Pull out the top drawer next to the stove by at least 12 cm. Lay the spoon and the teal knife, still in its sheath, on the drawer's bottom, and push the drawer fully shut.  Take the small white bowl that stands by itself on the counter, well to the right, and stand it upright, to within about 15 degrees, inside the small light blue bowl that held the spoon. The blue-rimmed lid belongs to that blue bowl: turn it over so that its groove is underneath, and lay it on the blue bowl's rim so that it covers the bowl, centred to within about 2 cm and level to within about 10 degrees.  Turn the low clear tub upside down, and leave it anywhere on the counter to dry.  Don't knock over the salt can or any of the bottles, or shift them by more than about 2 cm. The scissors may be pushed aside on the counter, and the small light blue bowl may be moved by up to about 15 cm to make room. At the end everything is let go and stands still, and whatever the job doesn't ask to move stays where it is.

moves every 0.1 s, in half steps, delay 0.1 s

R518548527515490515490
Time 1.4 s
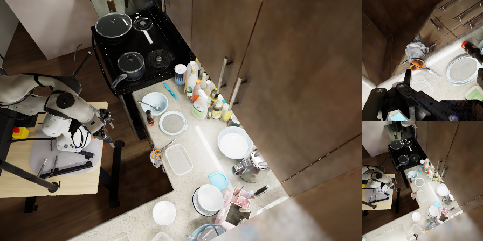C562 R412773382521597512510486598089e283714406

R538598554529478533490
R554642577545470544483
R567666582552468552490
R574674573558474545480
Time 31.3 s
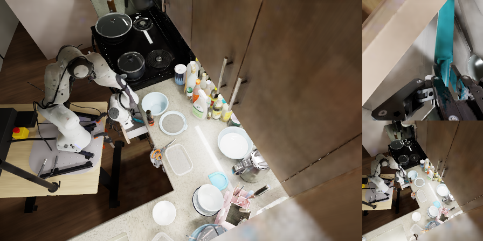C562 R417884457515591538523460589019e371719450

R545522514496466480490
R534512518499480487490
R530502520501488491490
R528498521503490492490
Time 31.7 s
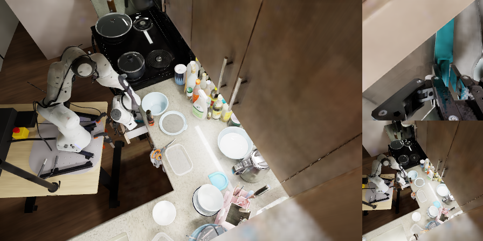C562 R419887456516592537511462592019e373723454

R527498519503492492490
R522500517502494495514
R513500510501496497513
R504502505499498498513
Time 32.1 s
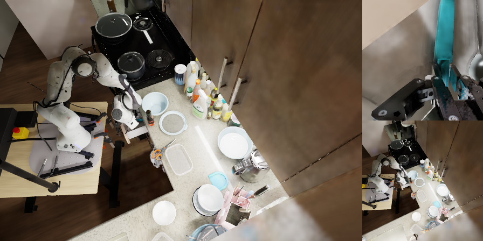C562 R423887458517591538506460592027e373723455

R501502502500500500505
hold
hold
hold
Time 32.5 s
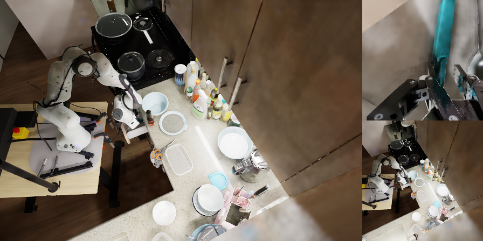C562 R423887458517591538506461592033e372723455

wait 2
R481462491503500507500
R465428480508500514500
R449394472511500521500
R439364469515500524500
R437352453516494522493
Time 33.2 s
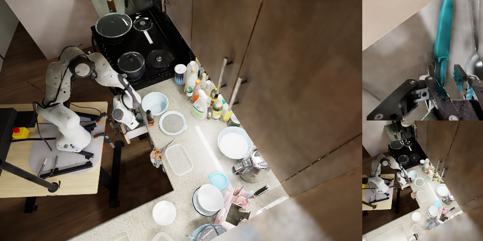C562 R419880455509591539508460591033e370717447

R435348438519488518493
R436358405523474514480
R438366379528462510484
R434392365535458505478
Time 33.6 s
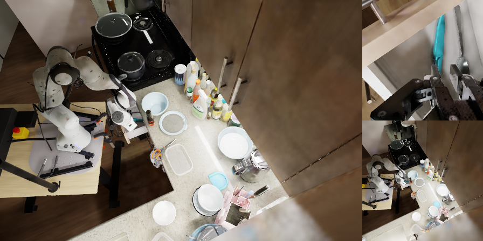C562 R413864442496589545500455590012e363704426

R430412360537458500489
R420454360538462493491
R414488363537466484500
R419528384533470482500
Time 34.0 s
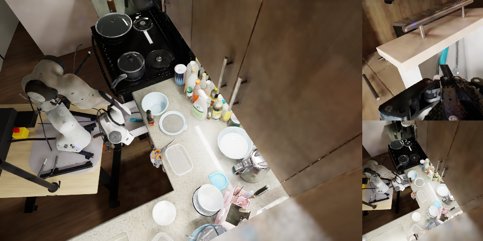C562 R404854419489580559484440578000e360700408

R426558397528470484500
R450594443521474487500
R474622480515476489500e705626559
R488642514512476493500e700644548
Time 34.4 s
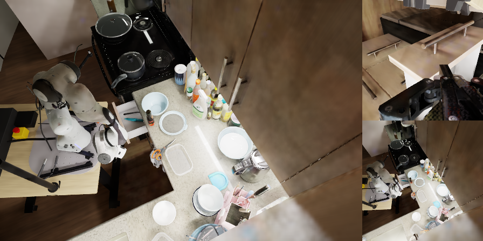C562 R396861409493572569470433567000e374708409

R492652532515478494500
R512630538520490496500
R530608540524500494500
R560570540526516495500
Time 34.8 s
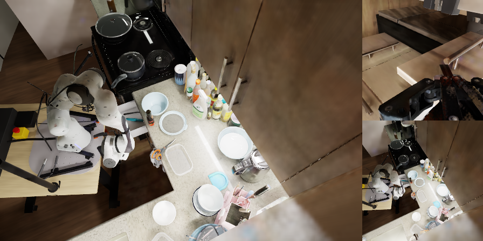C562 R397879415491567574463429560000e395724413

R584540540529528497500
R600518542531538496500
R613504546533542495500
R626500551533546497500
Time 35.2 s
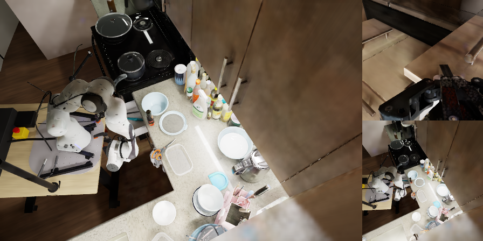C562 R407885421505557582470422555000e404735410

R631498553534546499500
R633498553535546500500e520538448
R630498552535546500500e518540449
R629498548535546500500
